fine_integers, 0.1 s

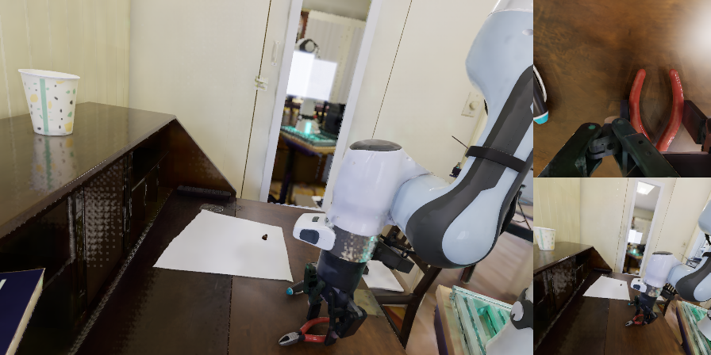R 369 132 12, 2 0 -100, -76 65 -1, 49. Camera 360 595 424, 31 -89 -32, -91 -38 17
36916,13222,1249,-12988,28413,-75,4889

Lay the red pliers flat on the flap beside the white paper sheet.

37257,13582,937,-12870,28211,-75,879
